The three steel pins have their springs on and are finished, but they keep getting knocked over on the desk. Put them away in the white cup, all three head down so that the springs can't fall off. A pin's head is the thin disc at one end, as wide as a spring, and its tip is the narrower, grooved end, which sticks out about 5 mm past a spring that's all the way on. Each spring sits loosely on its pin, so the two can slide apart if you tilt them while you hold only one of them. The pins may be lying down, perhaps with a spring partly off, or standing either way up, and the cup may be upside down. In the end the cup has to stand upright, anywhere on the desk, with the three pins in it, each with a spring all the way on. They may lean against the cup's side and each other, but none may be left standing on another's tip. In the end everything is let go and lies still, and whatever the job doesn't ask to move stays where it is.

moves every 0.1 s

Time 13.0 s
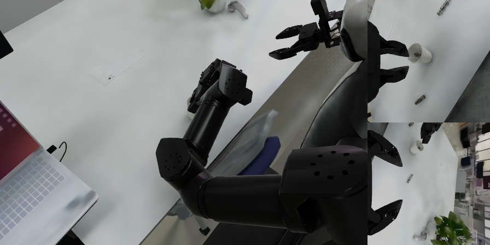C558 R578680448427560532541501591093e660668363 L505711400467593518479511403027e505645304

L483505467502486477500e484497464
L482505468502486478500e485496463
L481506466501486478500
L482507466502486478500
L480509465502486478500
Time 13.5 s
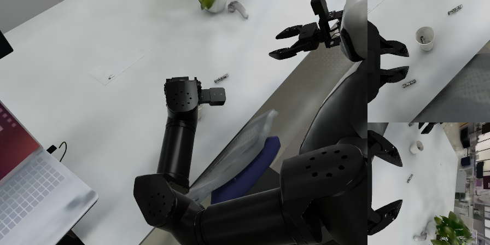C558 R578680448427560532541501591093e660668363 L499715383505598517509516402027e500644286

L480510464501486478500
L480510466501486479500
L482511467501486479500
L483512468500487480500
L483512470500488481500
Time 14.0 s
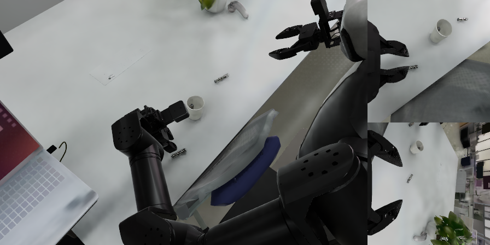C558 R578680448427560532541501591093e660668363 L493720368536591522534509406027e499644274

L486511476501489483500
L488511479501490485500
L492510485500493489500
L495509491500495492500
L499504498501497496500
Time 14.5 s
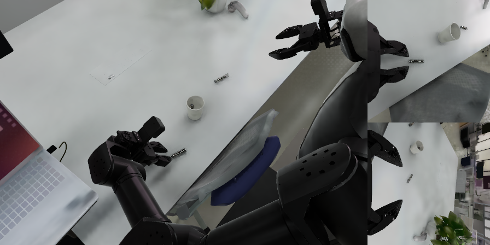C558 R578680448427560532541501591093e660668363 L488725359553580529548500413027e500645274

hold
hold
L499498501
L499498500
hold
hold
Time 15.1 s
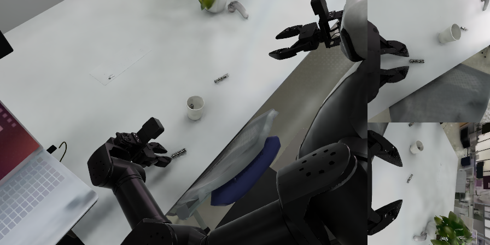C558 R578680448427560532541501591093e660668363 L488725359553579530550500413027e501645273

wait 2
L503508502
L505517504500501500500
L507519503
L504516502
L501508501
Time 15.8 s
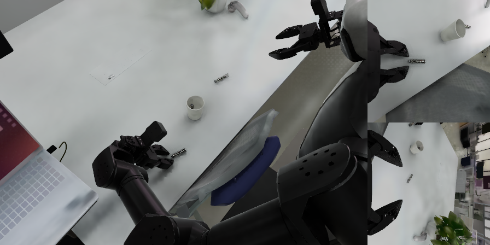C558 R578680448427560532541501591093e660668363 L490731360553579530549500413027e502647277

L500503501
hold
hold
hold
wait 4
L500500500500500500473
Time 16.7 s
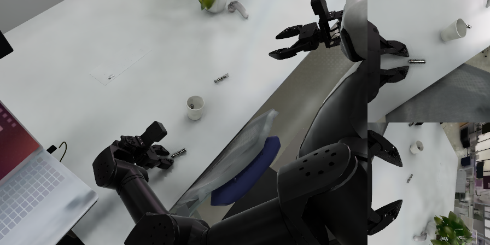C558 R578680448427560532541501591093e660668363 L490732360553579530549500413023e502647278

L500500500500500500473
L500500500500500500482
L500500500500500500492
L500500500500500500492
L500500500500500500492
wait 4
L501489502
L502478504
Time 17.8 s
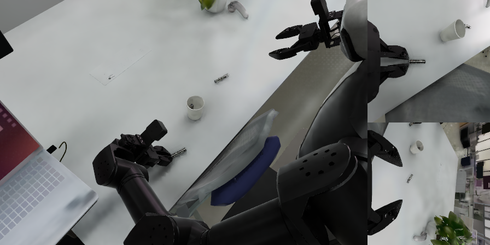C558 R578680448427560532541501591093e660668363 L490729361553579529549499413010e502647277

L504473508503503502492
L505475510505506504492
L506477512508511507492
L506478514511515509492
L506478517514518512492
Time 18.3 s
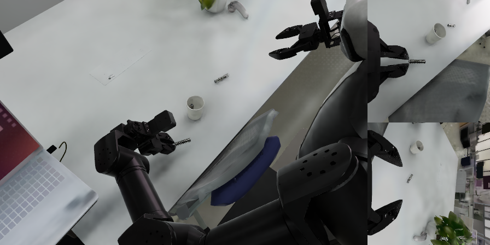C558 R578680448427560532541501591093e660668363 L493718367550581531531517406010e500644274

L507480518516519513492
L509481519516520513492
L508483518516520513492
L509483520516520513492
L508485519515520514492
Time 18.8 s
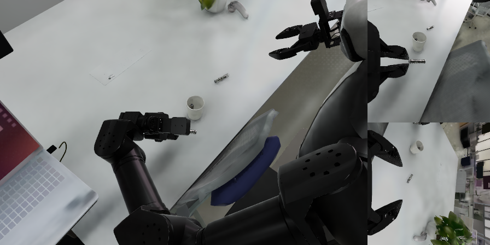C558 R578680448427560532541501591093e660668363 L497709377542582539488547413010e498642278

L508485520516520514492
L508486520516520513492
L507487519516520513492e500499516
L507485521516520513492e500500516
L508484522517519513492
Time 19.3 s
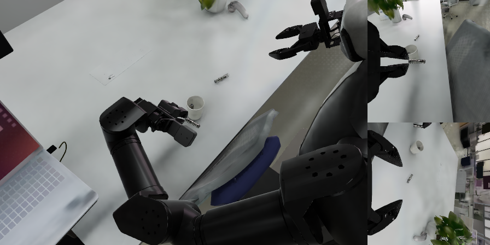C558 R578680448427560532541501591093e660668363 L502704386538580547446561442010e497641285

L507484522517519513492
L508485520517520513492
L508485521517520513492
L509485520516520513492
L510486519516521514492e492487498
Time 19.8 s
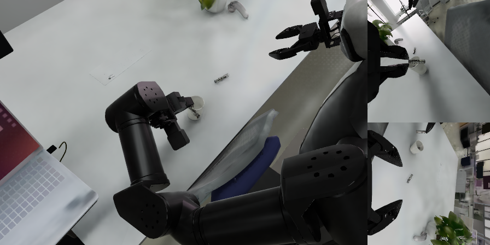C558 R578680448427560532541501591093e660668363 L506699395539574555420557481010e496640288

L510490518516521514492e491487495
L509494514515521515492
L511494514515520514492
L511494515516521513492
L510496514515521513492
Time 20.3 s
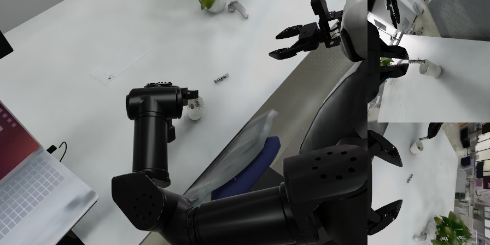C558 R578680448427560532541501591093e660668363 L510693406544565562410530533010e493635287

L509497512515520514492
L508497511514518512492
L507499509512516511492
L504502508509512508492
L504502506507509506492
